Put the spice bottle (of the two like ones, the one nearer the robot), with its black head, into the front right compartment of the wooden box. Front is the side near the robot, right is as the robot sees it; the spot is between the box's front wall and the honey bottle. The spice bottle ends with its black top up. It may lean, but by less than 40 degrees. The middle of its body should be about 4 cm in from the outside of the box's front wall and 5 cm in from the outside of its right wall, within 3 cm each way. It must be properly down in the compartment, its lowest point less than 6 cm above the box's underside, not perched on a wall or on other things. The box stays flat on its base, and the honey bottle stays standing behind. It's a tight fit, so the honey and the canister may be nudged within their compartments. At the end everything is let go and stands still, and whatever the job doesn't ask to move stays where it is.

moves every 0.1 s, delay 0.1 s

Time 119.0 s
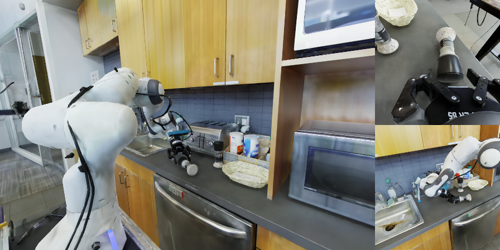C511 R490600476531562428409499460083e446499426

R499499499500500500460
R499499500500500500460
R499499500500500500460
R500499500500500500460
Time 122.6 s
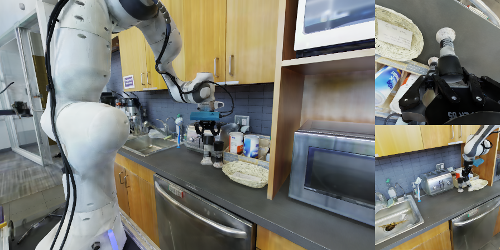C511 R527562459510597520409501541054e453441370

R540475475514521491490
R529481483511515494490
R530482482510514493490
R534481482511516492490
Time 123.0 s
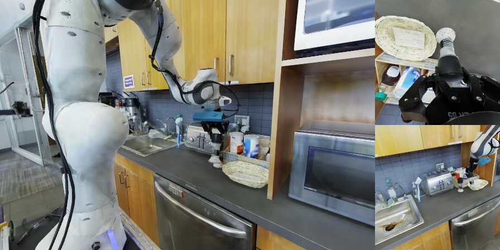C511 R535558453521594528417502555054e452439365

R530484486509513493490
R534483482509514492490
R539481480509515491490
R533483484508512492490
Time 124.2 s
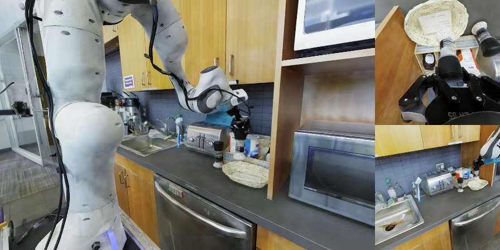C511 R562548438551577537442499582054e455440362

R567492511506504490490
R566494515505503491490
R562496518504501493490
R555496519504500494490
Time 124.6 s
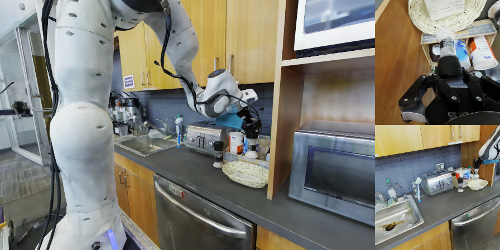C511 R576547439558572538446499584054e463443365

R549496519503499494490
R543496516502499494490
R534496513502499495490
R531496512501499495490
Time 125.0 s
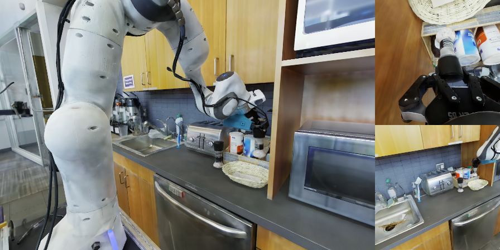C511 R584547442559570540446498584054e470446366

R529495510501498495490
R529495509501498495490
R529495509501499495490
R529496508501499495490
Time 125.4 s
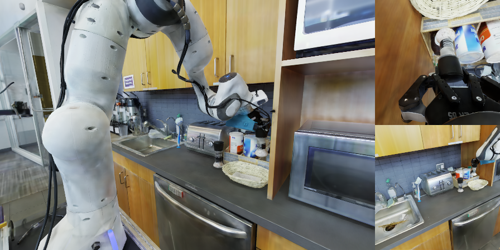C511 R587547443560569541445498584054e472448367

R528496509501499495490
R526496508501499496490
R523496507500499496490
R521496506500499496490
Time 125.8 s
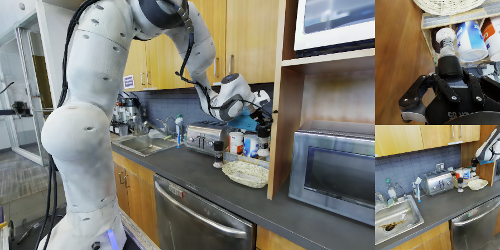C511 R589547444561568541445498584054e474449367

R519496506500499496490
R518496505500499496490
R517496505500499496490
R516497504500499497490
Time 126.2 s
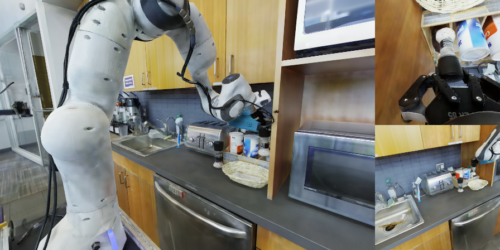C511 R591547445562567542445499583054e475450368

R512498502
R508499500
R503499499
hold
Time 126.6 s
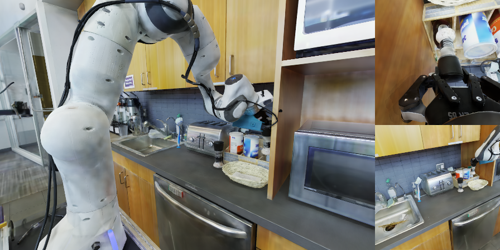C511 R595546445563566542444500583054e477451368

R498499500
R497499500
R497499500
R497499500
R497499499
R497499499
R497499499
R497499499
R498505498
R498510497499500501490
R498515497
R499518498
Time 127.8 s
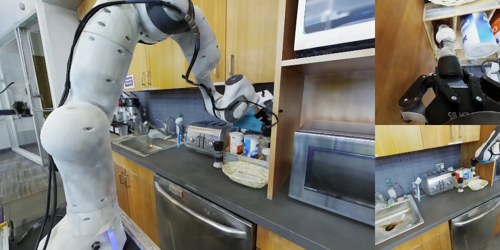C511 R594547445562566542444500583054e478451369

R500520498
R502520499
R502523499
R502524499
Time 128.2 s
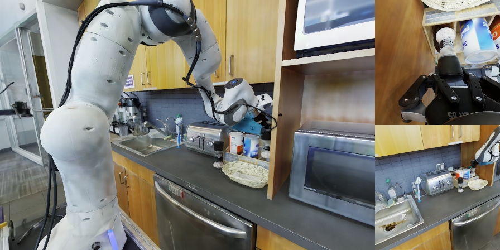C511 R594551445562567541444500583054e479453369

R502531498
R501535498
R502529498
R501529498
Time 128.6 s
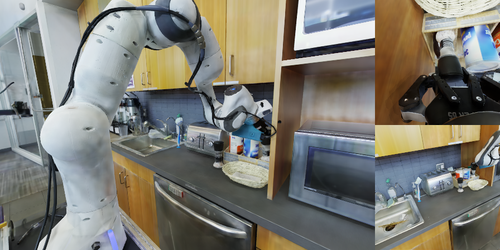C511 R594558445562567541444501583054e482455370

R501527498
R502526498
R502525498
R502523498
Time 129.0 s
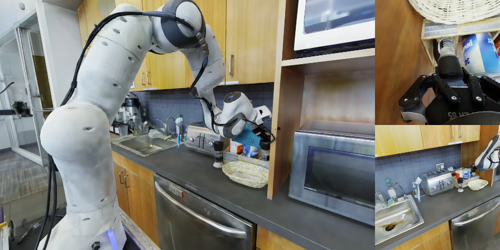C511 R593563445562566541444501583054e485458372

R502521498
R503520498
R503519499
R503519499
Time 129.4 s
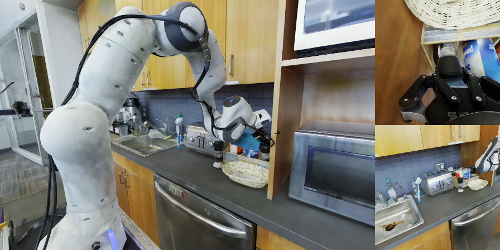C511 R593567444563566541444501583054e487460372

R503518499
R503515499
R503512499
R503510499
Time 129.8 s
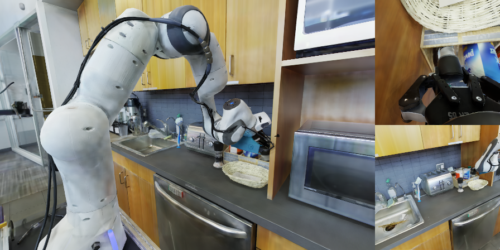C511 R593570444562566541444501583054e488461373

R503508499
R503507499
R503505499
R502503500
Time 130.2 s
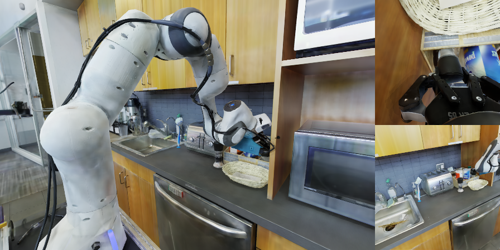C511 R593572444562567541444501583054e489463373

hold
hold
hold
hold
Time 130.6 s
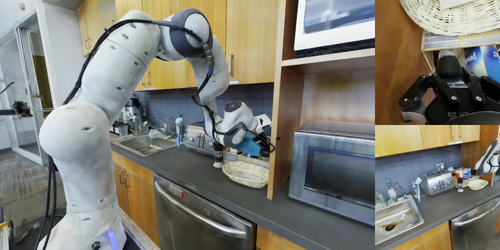C511 R594572444562567541444501583054e490463373

R500500501500500500515
R500500501500500500515
R500500501500500500515
R500500500499500500509
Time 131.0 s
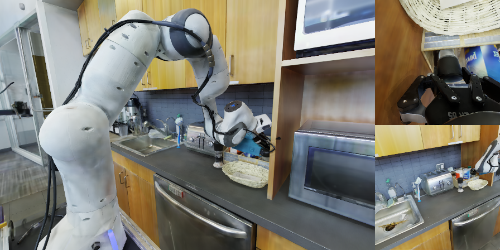C511 R594572444562567541444501583064e490463373

R498501500
R498502500
R498502500
R498502500
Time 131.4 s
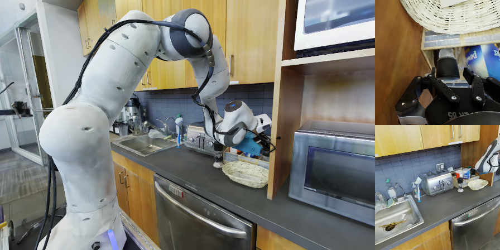C511 R594572444562566541444501583069e490463373

R498501500
hold
hold
R493493493
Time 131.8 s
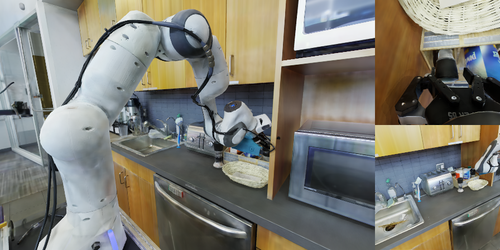C511 R594572444562567541444501583069e489463373

R486485488
R475475482
R465466476
R455458472
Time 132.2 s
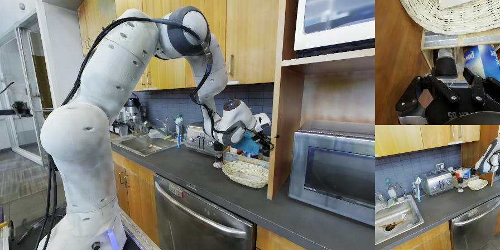C511 R592570443562567541444502583069e487460372

R447455469
R448460472
R452467475
R464479481501501503500
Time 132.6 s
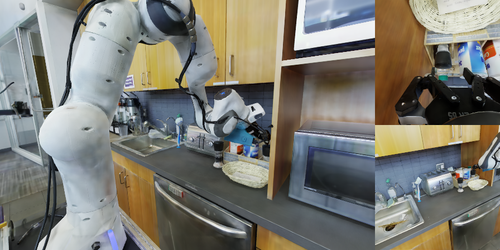C511 R582559438563566541444503583069e477451368

R475489486501501503500
R484495490
R488498493
R490499495
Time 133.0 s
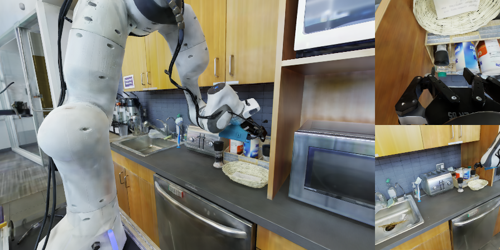C511 R577555435563566540444503583069e471446365

R491499496
R492498496
R494497497
R496498499
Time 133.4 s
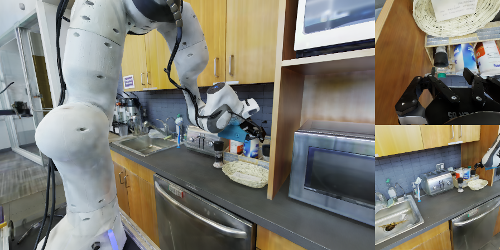C511 R575555434562567541444501583069e471446364

R498499500
hold
hold
R502501501
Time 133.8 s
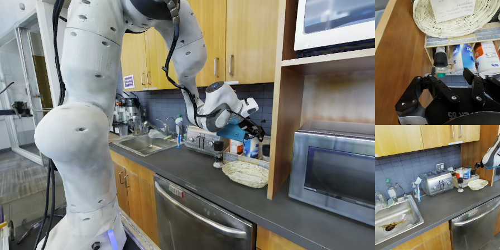C511 R574554434562567541444501583069e469445363

R502501501
R502501501
R502501501
R502501501
R502501501
R502501501
R502501501
R502501501
R502501501
R502501501
R502500501
R502500501
R502499501
R502500501
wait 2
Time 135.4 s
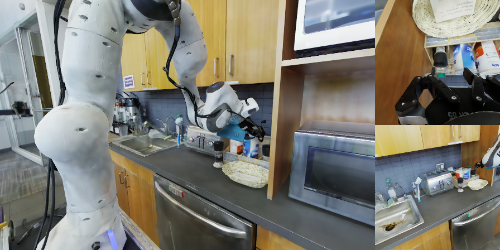C511 R575554434562567541444501583069e470445363

done
